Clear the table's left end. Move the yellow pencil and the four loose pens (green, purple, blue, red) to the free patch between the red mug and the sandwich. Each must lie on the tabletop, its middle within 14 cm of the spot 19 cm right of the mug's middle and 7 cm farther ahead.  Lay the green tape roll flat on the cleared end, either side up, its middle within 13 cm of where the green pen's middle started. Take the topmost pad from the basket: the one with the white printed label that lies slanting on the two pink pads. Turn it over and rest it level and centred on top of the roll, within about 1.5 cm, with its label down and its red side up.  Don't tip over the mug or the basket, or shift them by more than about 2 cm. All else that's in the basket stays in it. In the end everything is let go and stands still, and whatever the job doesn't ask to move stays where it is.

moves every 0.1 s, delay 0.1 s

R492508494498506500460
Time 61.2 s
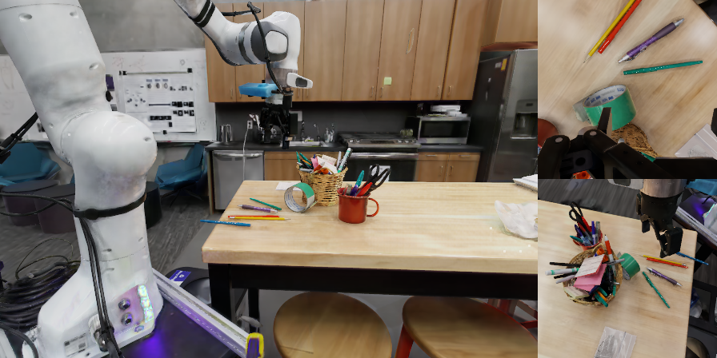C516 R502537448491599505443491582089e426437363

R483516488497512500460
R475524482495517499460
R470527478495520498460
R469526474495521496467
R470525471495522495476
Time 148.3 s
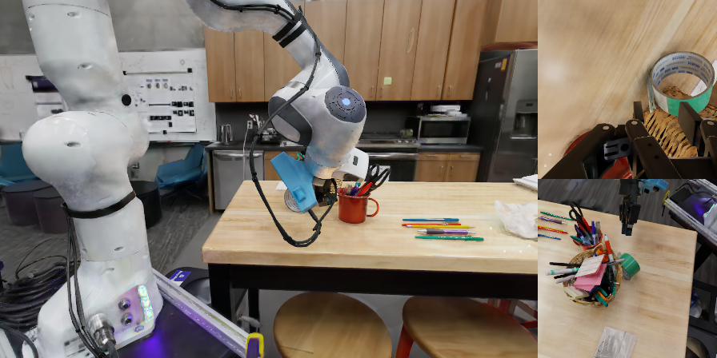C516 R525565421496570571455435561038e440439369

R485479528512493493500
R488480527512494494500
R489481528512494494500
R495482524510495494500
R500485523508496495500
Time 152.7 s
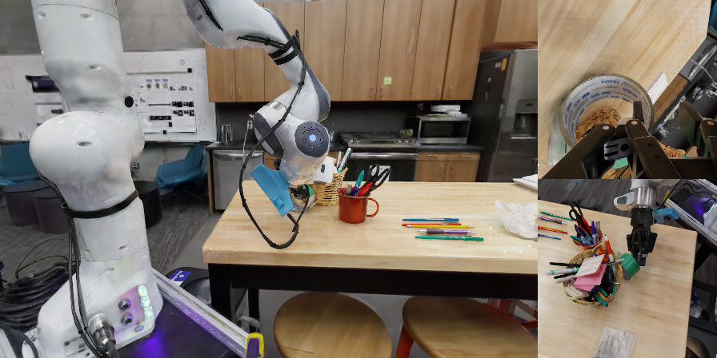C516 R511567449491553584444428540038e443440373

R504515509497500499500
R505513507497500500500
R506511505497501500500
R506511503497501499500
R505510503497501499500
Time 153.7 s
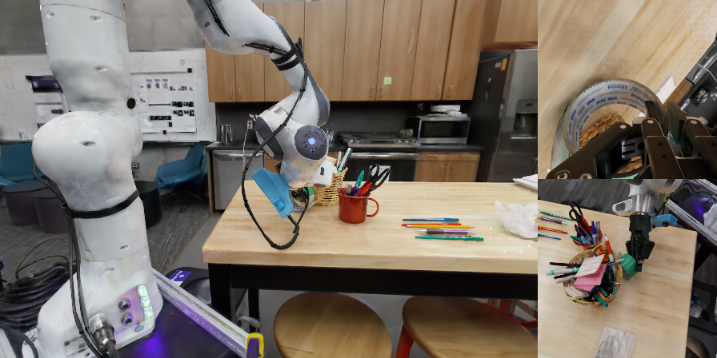C516 R511570451492555583443429542014e447441375

R501500498500501500490
R499500498500500500491
R499500498500500500491
R498500499
R498500499
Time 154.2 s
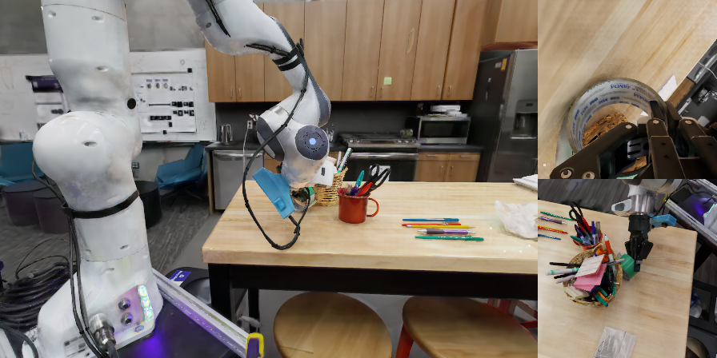C516 R512570451492556583444429542010e448441375

R498500499
R498500499
R498500499
R498500499
R498500499
R498500499
R498500499
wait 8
R492490493
R486480487
R478475482495495499491
R473470481491491497491
R474471487486487495491
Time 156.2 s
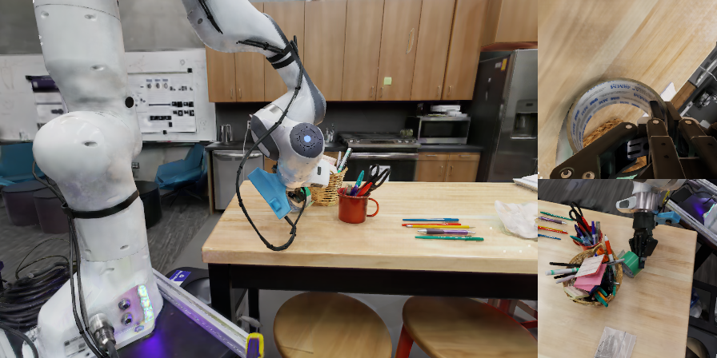C516 R508570447491558581442431543010e442440374

R477475492483485494491
R481482497481484493491
R485489500479484492491
R488494501479484491491
R491496503479485491491
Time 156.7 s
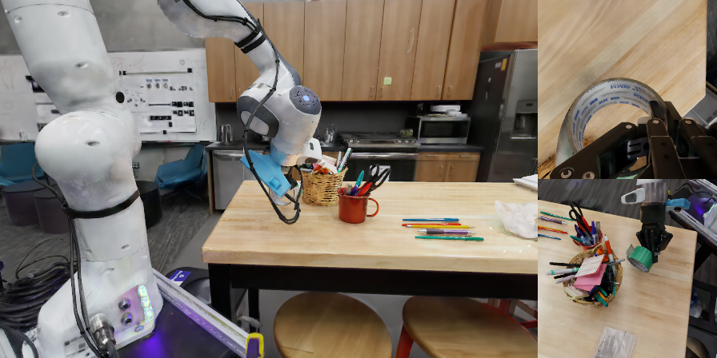C516 R499565444480572566430442542010e429438371

R493495504479485491491
R496494506479485491491
R497493508480485491491
R498493510480485490491
R498494511480485490491
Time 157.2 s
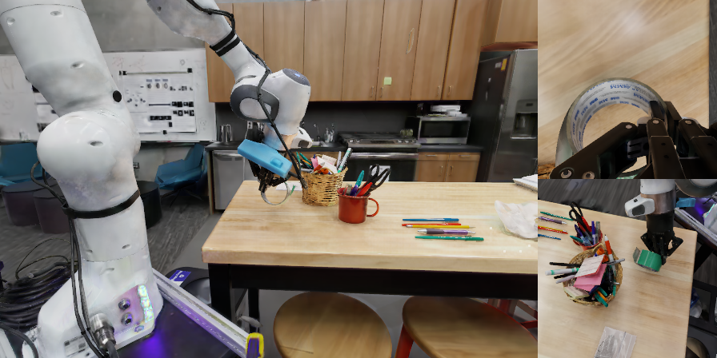C516 R492567442475589537415462536010e423438372

R498494512480484490491
R498493514481484490491
R497493515481484491491
R497494516481485492491
R496494517480485493491
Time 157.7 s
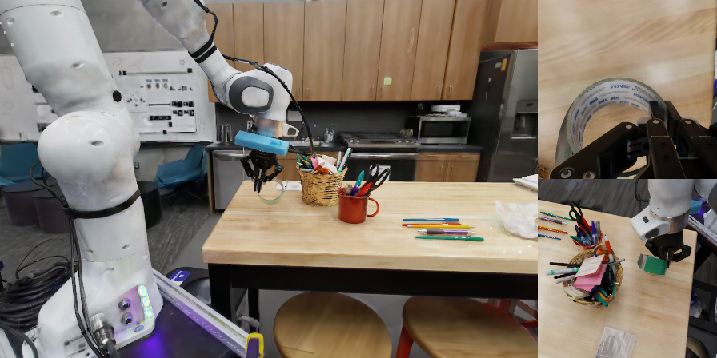C516 R488567443482598508404481522010e422438374

R497495519480485494491
R498495521480485494491
R498495522480485494491
R499495523481485494491
R499495524481485493491
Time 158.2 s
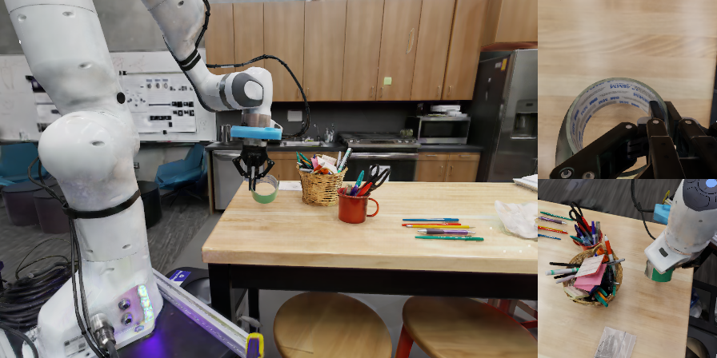C516 R484567445493597479400494503010e426439378

R499494525481486493491
R499494525481486493491
R499494526481486493491
R500495527481486493491
R500496528482486492491
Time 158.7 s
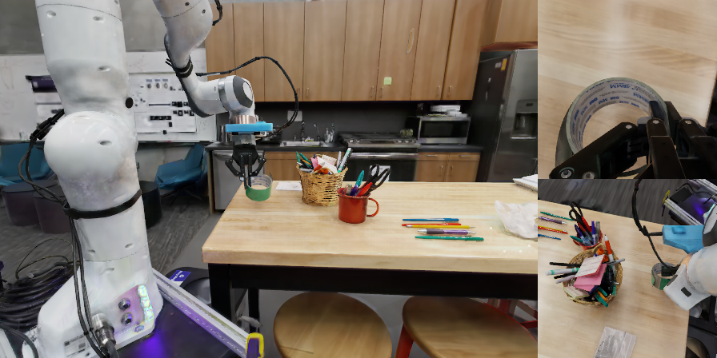C516 R480567447509588454402500480010e436441385

R500497528482486492491
R500497528482486492491
R500500528482486491491
R500502529482486491491
R501510527486489492491
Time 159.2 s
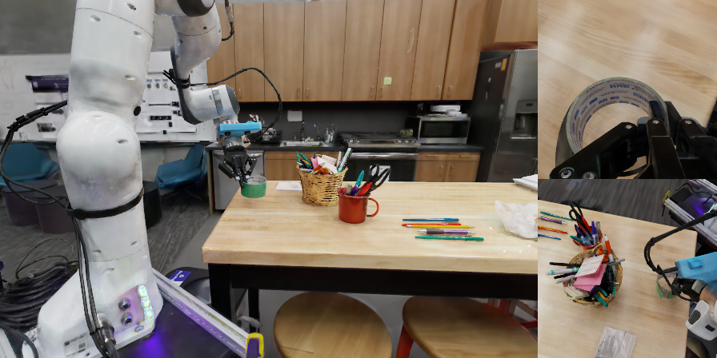C516 R478567451529573438410500457010e447448395

R503515525490493494491
R506516521493497495491
R508513517497500496491
R509510516499502496491
R509507515501503496491
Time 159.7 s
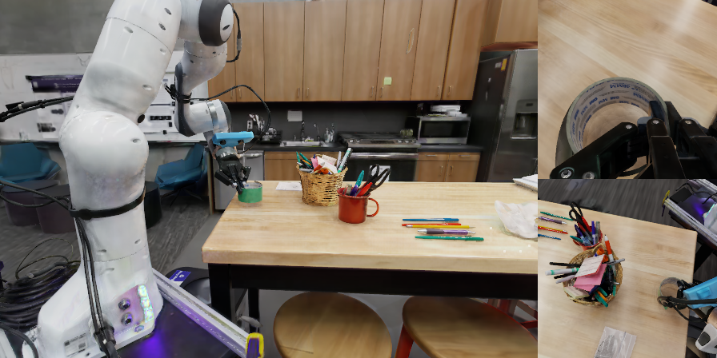C516 R476573454540563433415496447010e453456406

R509503514502503496491
R508502514502502496491
R507503514502502496491
R507505514502502496491
R507503514502502496514
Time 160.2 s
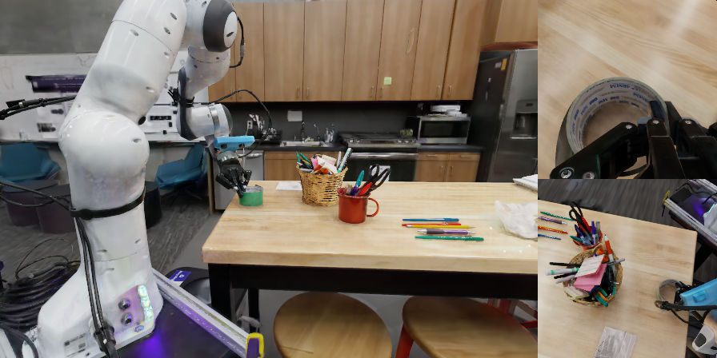C516 R476576454539562432415496447010e455458408

R507502514502502496505
R507502514503502496505
R507501514503503496500
R507500514503503496500
R507499514503503497500
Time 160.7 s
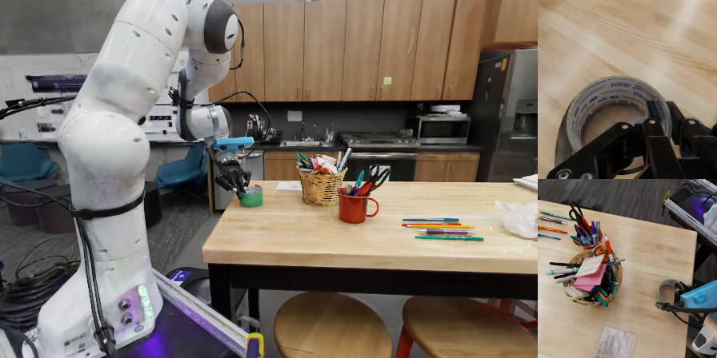C516 R476577455540561432415497447015e455459408

R506499512502502498500
R504499507
R502500503
hold
hold
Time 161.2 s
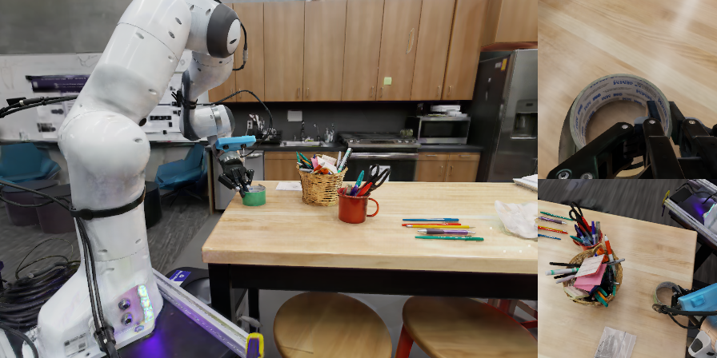C516 R478576458540562433414500449015e457460410

R499500499500500500521
R499500499500500500521
R500500499500500500518
R500500499500500500510
hold
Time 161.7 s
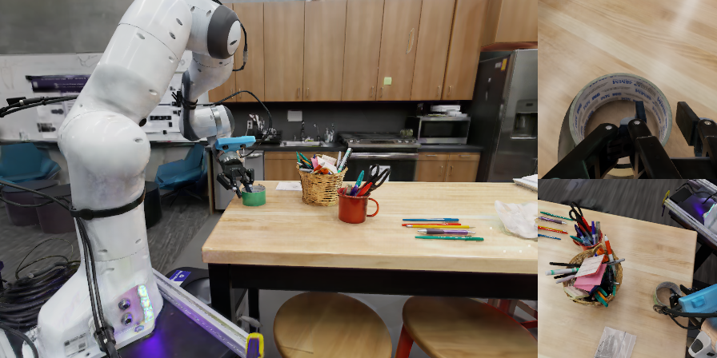C516 R478577458540562432414500449035e457461410

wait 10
R495491508
R490483516
R493474523503502498489
R498467525506504496489
R511465519511508493492
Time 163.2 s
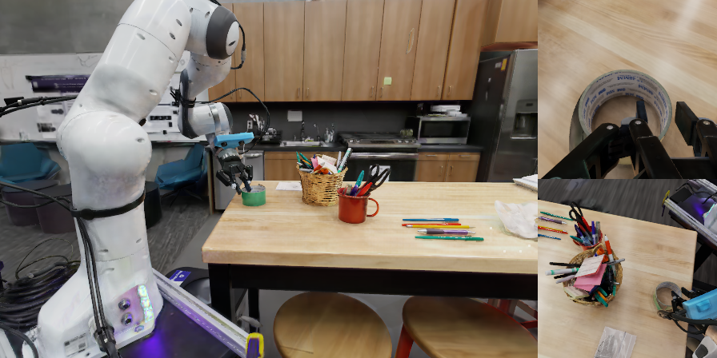C516 R477573462542562434414503449029e455460410

R522465512515510491500
R530466506517512490500
R534469504519512490500
R535471503520512490500
R535473502520512490500
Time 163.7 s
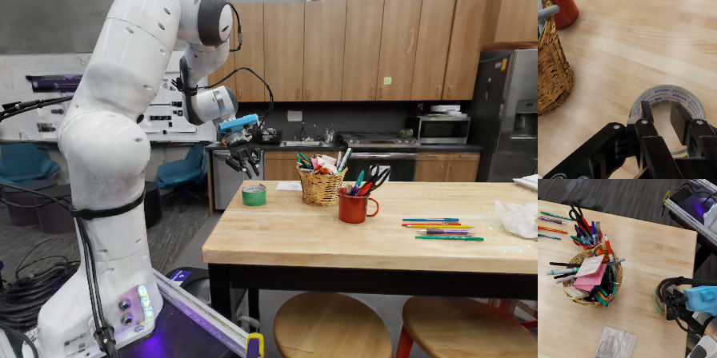C516 R487561468543567440411523461025e452455406

R533474500520512489500
R533475500521511489500
R532475500521511489500
R533475500520511488500
R533474499520511488500
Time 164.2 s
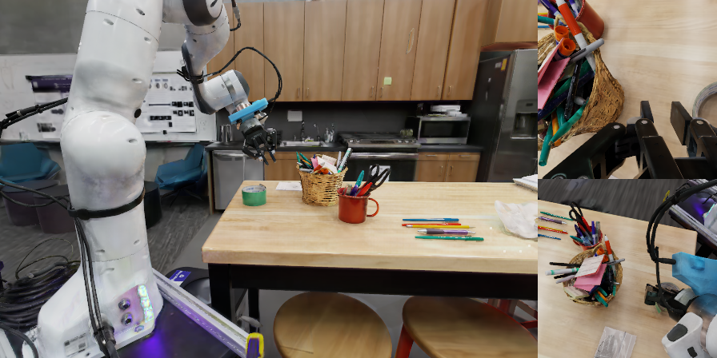C516 R500552470546573449411541480025e449450398

R534475500520510488500
R535475501520510488500
R536475501520510487500
R536474501519510487500
R537474502519509486500
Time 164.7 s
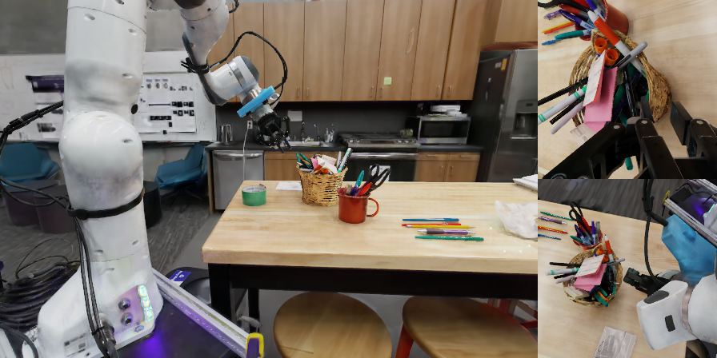C516 R514541472551577461419558508025e445446392

R535479501518508487500
R532484500516507489500
R527489499513506491500
R518494498509504494500
R513501497506501496500
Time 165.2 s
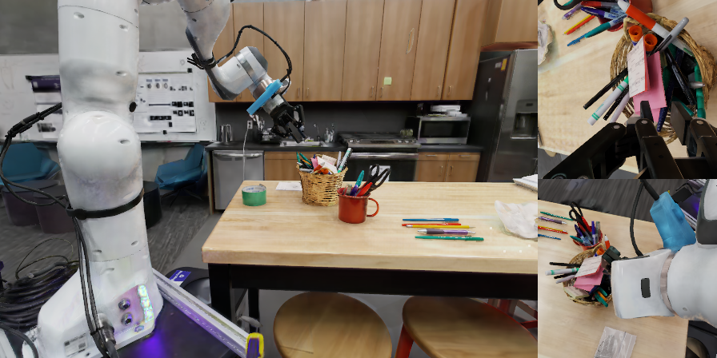C516 R526533473557576469430565528025e444444389

R511506497504500497500
R510509496503499498500
R510510496502499498500
R510510496
R509511497
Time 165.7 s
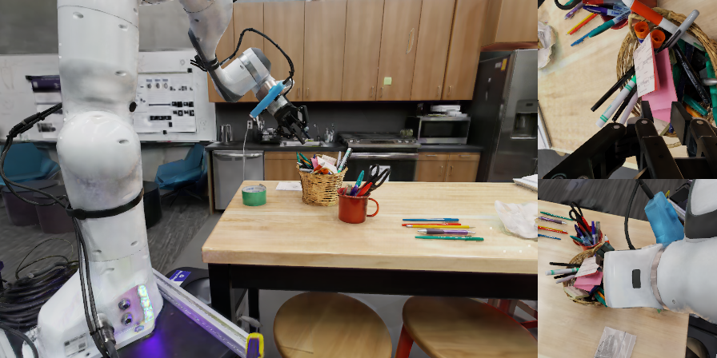C516 R530534472559575470432566532025e444444388

R509512498502499499500
R508511499
R507509501
R506508502
R505507502
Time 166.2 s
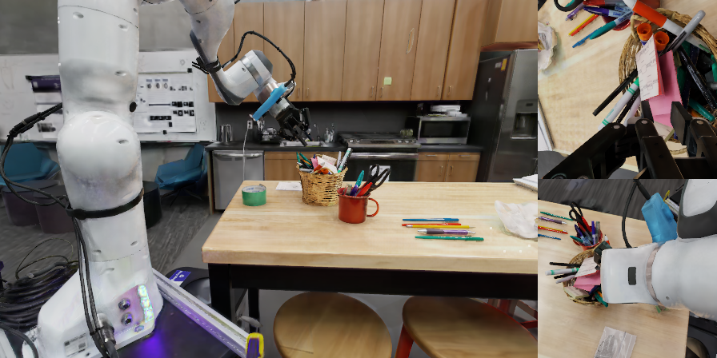C516 R531536471560575470433567533025e444444388

R504507502
R504507502
R503506502
R502504501
R500502501
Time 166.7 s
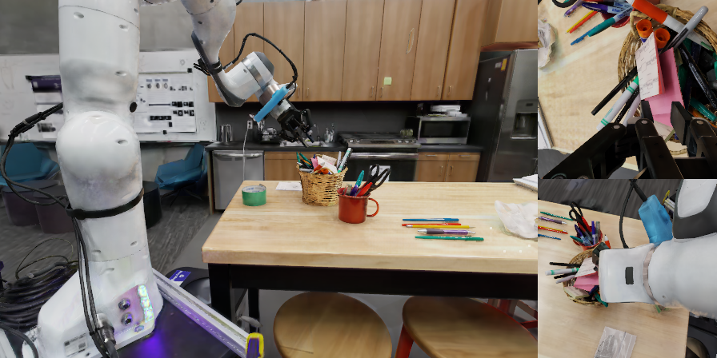C516 R532537471560575472433566533025e445444388

hold
R498499501
hold
hold
hold
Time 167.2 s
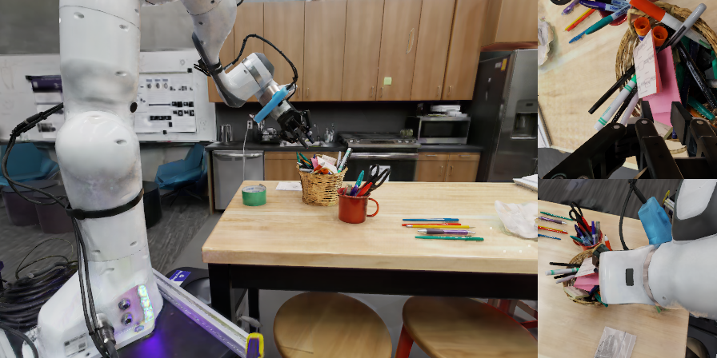C516 R532538472560575472432566533025e445444388

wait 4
R504505497
R507512496
R510519494500500501500
R512524495
R510520497
R510517498
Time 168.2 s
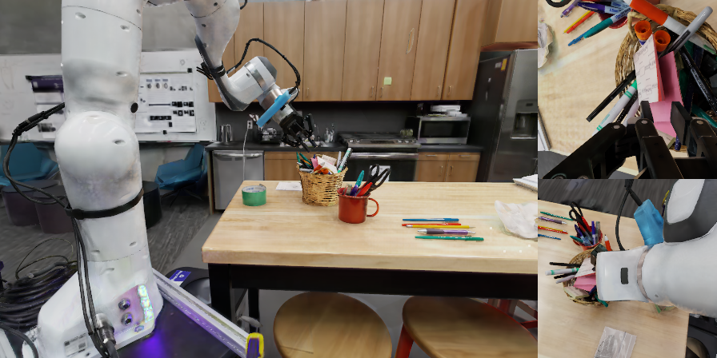C516 R534541469560575472433566533025e447445389

R510514498
R508510499
R508509499
R508508499
R507507499
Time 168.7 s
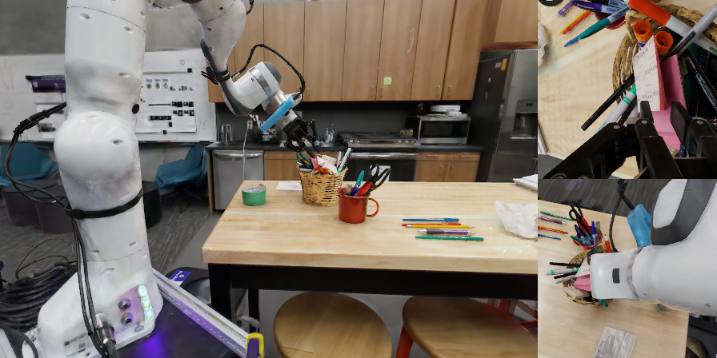C516 R537545468559575472432566533025e449446389

R508507499
R508507498
R507507499
R508507499
R509507498
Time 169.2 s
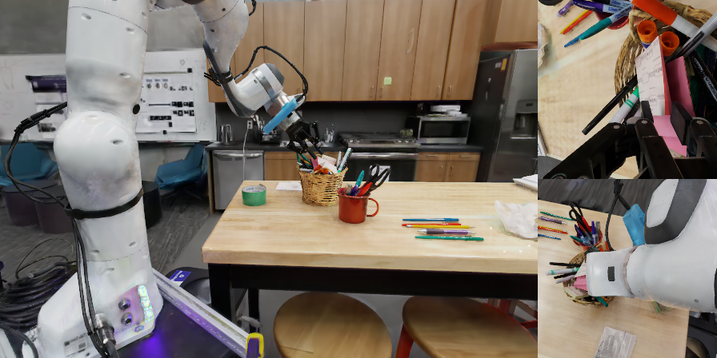C516 R539546467560575472432566533025e450446389

R508507499
R506506500
R504505501
R503504501
R503503501
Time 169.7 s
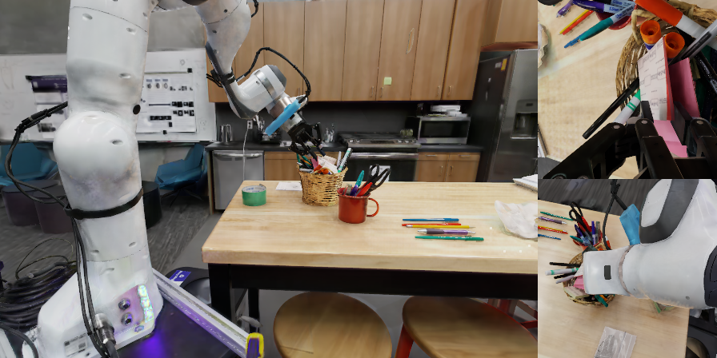C516 R541548466559575472432566533025e451446389

R503502501
R501502501
hold
hold
R499499502
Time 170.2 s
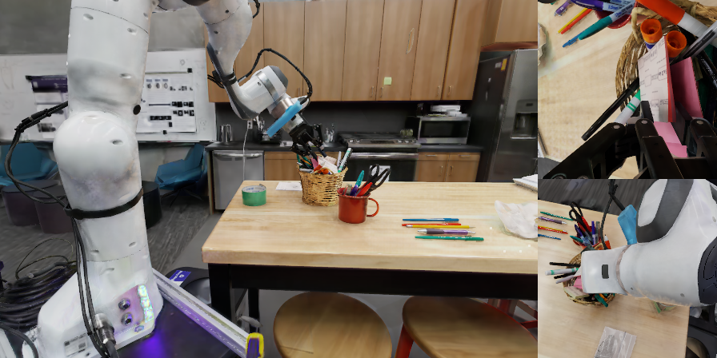C516 R542548466559576472432565533025e452447389

hold
hold
hold
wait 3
R501497500
R502495500
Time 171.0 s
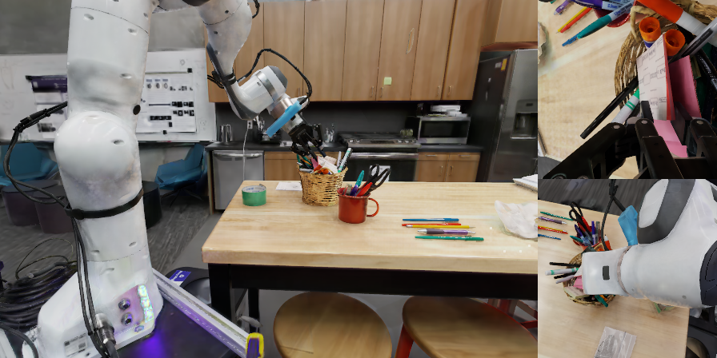C516 R541548467559576472432566533025e452447390

R503494500500500501490
R503492499500500501490
R503492499500500501489
R502492498
R500494498
